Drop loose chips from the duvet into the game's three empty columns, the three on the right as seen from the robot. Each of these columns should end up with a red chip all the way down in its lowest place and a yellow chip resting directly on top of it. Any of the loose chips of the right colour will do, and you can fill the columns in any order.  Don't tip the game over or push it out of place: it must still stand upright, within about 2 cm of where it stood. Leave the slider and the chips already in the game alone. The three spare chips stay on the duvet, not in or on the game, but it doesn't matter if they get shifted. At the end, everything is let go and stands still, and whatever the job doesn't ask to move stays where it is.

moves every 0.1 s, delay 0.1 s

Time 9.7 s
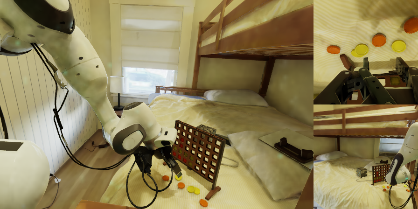C517 R528617380553584509464513592046e428484339

R511523508
R509521508
R508519508
R507517507
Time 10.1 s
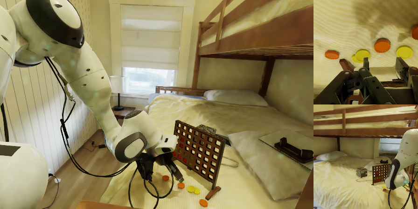C517 R530623380555583508466515593046e430491344

R506515507501501501500
R506514507
R505513507
R504513507501501500500
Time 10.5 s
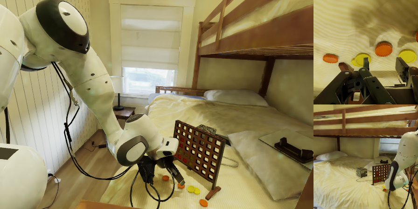C517 R532626380556583507466515593046e432493346

R504511506
R503508506
R502507506
R501505506
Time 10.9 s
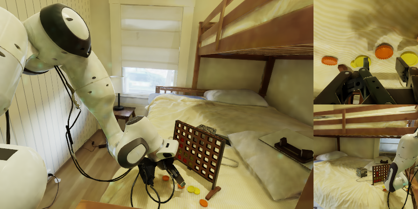C517 R533628381557582506467515593046e433495347

R501504506
R500504506
R501504505
R501503503
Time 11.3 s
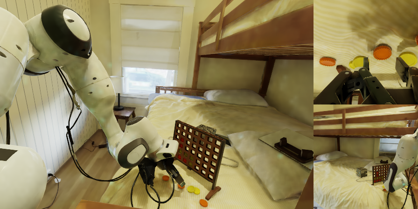C517 R532629382556582507467515593046e433496348

R501501501
hold
hold
hold
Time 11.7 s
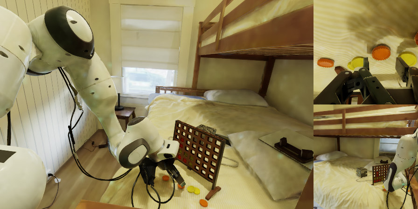C517 R533629382556583507468514594046e434496348

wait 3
R500503499
R501506499
R501506499
R502508499
R504509500
R504509501
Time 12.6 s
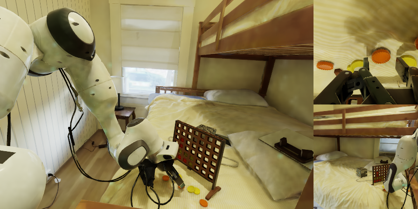C517 R532631382556583507467514594046e435497348

R505510501
R505510501
R504508501
R503505501
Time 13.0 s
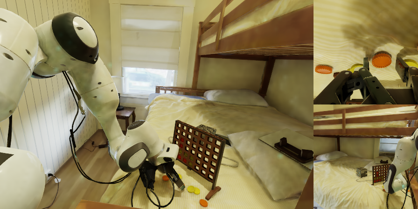C517 R533633382556583507468514594046e436498349

R503503501
R502501502
R502501502
R502501501
R502501501
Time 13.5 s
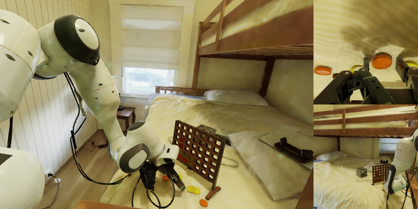C517 R533634382556583507468514594046e437499350

hold
hold
hold
hold
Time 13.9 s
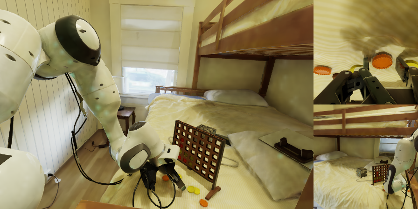C517 R534634382556583507467514594046e438499350

hold
hold
R499500499501500500460
R499500499501500500460
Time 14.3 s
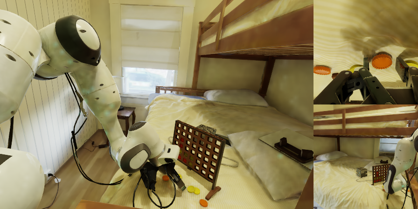C517 R534634382556583507467514593045e438499350

R499500499500500500460
R499501498500500501466
R498500498500500501470
R498500498500500501470
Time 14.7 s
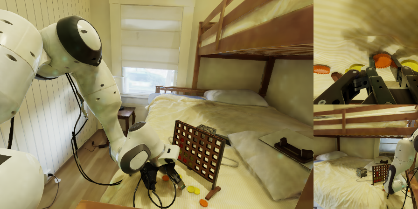C517 R534634382556582508466514593030e438499350

R498500498500501501470
R497500498
R497500498
R497500498
R497500498
R497500498
R497500498
R497500499
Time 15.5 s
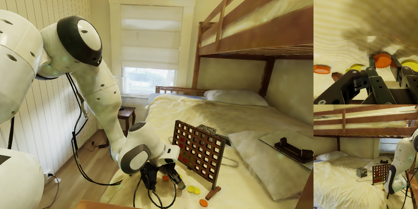C517 R534634382556582508467514593030e439499350

R498500499
R496495499
R495490499501501501490
R492476499504504502490
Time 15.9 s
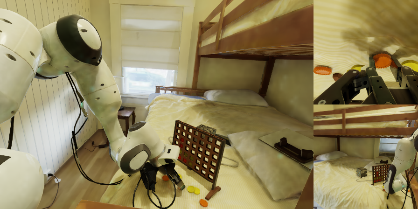C517 R534634382556583508467513593030e438498349

R490462499506507502490
R492451499511512504490
R493447499515516506490
R496450499517519507490
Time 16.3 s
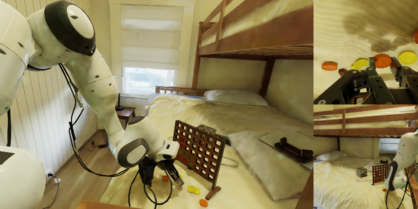C517 R532626381554584508474507596030e436492345

R500454497518520508490
R503458498519520508490
R504461499519520508490
R505464499519521508490
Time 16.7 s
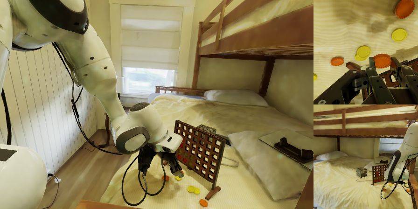C517 R531615380549586513494489599030e437481336

R508465500519521508490
R509466500519521508490
R510466500519521508490
R511467500519521508490
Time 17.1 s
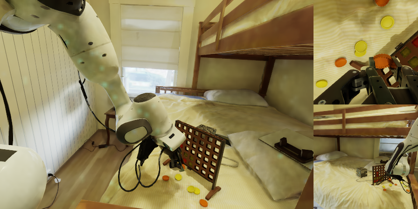C517 R532607379545587518516472595030e439474328

R511467500519521507490
R512468500519521507490
R512468500520521507490
R513469500520521508490
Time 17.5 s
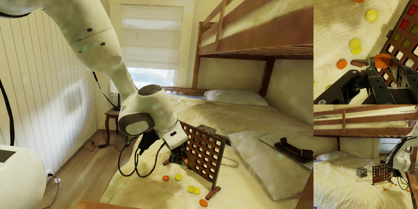C517 R533599379543587525537458583030e442469320

R513468500520522508490
R514467501520522507490
R513468502519522507490
R513469502519521507490
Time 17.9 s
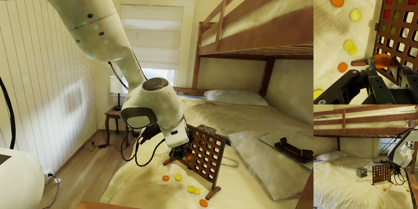C517 R535592378541585532557449564030e445465312

R514469503519521507490
R516469502519522507490
R517469503519522507490
R518469503519522507490
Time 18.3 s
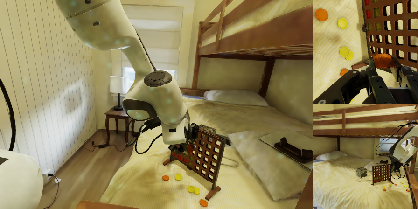C517 R537585378541583538572445541030e447462305

R518470503519522507490
R519471504519522507490
R520471503519522507490
R521472503518521506490
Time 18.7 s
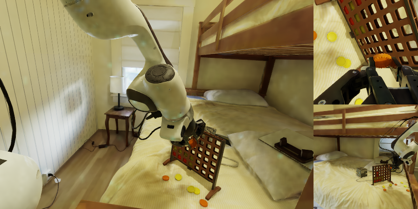C517 R539578378543579544584447513030e448460300

R522472502518520505490
R524473501517520505490
R526473501517520505490
R527474502517521505490
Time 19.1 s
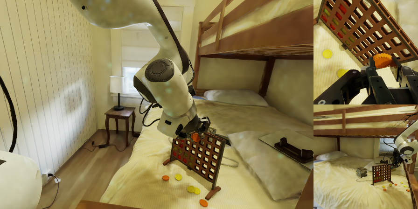C517 R542572378546574549588455486030e449460297

R526476502517521505490
R528479503517521505490
R529480503516520505490
R533485506515520505490
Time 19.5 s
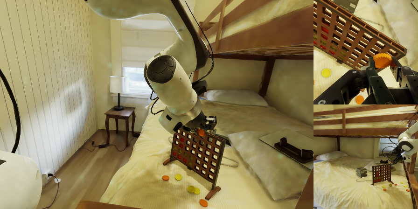C517 R548566379551569552585468459030e450460296

R535490508515520506490
R537496509514521506490
R537502509512520506490
R536506508509518505490
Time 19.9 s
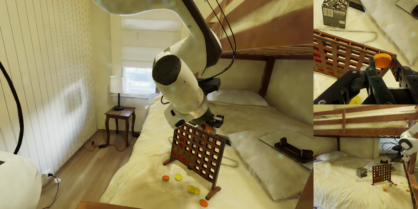C517 R554562380555563555579483441030e451460297

R529507506505513503490
R525509506504511502490
R521510506504510501490
R520509505504510501490
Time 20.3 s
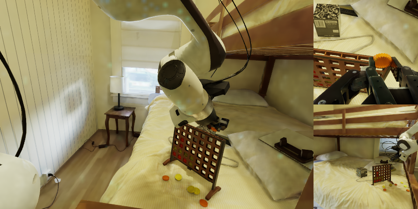C517 R559563382558561554573492432030e451462303

R521509504503510501490
R522508504502509501490
R522507504502509501490
R520507504502508501490
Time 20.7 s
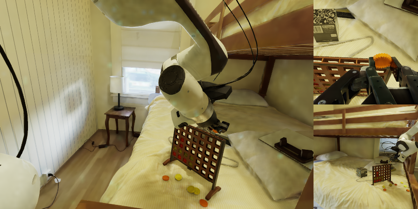C517 R562564383560560553568497427030e451463306

R517506504501506500490
R514505503500505500490e497509522
R512504503499504499490e497508520
R511503502499503499490
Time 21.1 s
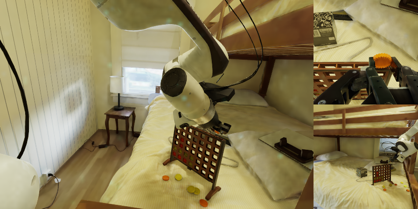C517 R564566383561560552565500424030e452464309

R510502503498502498490
R510501502498502498490
R508501502498502499490
R505501502
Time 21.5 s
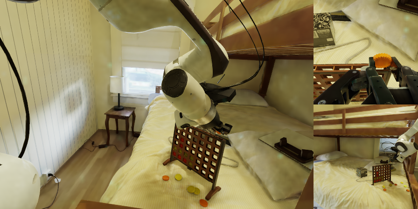C517 R565566383562560551564499423030e451465311

R503502501
hold
R500500497
R499499496
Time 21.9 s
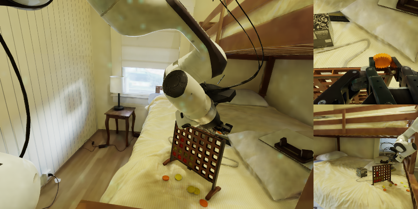C517 R567567385563560550564498423030e451466314

R498498497
R498498498
R498498499
R497498500
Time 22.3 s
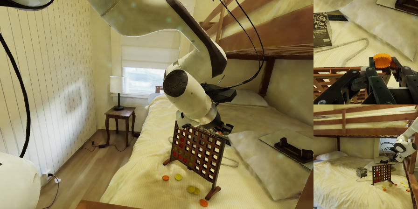C517 R567567384563560549563498423030e451466314

R497498500
R497498500
R497502501
R498506501499499501490
R498510502
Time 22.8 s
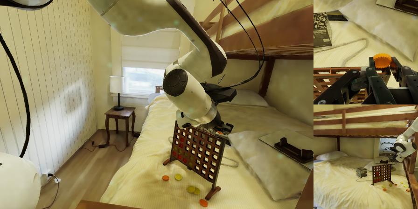C517 R567566384563560549563498423030e451466314

R498513501498499502490
R500513500
R502514498
R503514497
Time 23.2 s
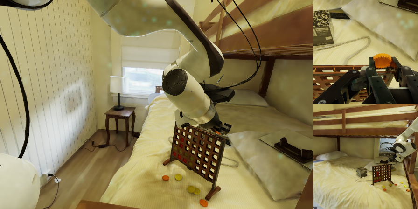C517 R566567385561561550564498423030e451466314

R503515496
R503516497
R503515498
R504513498
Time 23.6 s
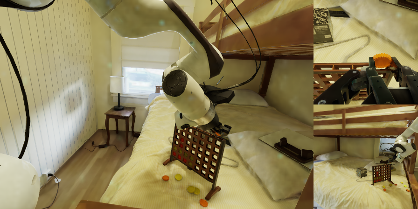C517 R565569384561562549564497423030e451467314

R504511499
R504510499
R504509500
R504509500
R503508500
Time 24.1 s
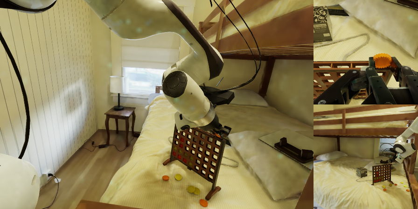C517 R566570384561563548564497423030e452467315

R503506501
R501504501
R500502501
R499502501
